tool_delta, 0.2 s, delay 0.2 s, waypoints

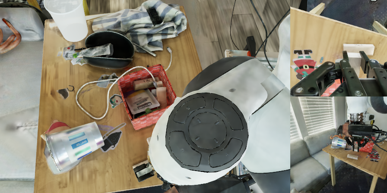R 42 534 100, -4 99 10, -91 1 -40, 25. Camera 625, 0 89 45, 100 0 0

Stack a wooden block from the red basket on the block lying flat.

R505515527499499501475
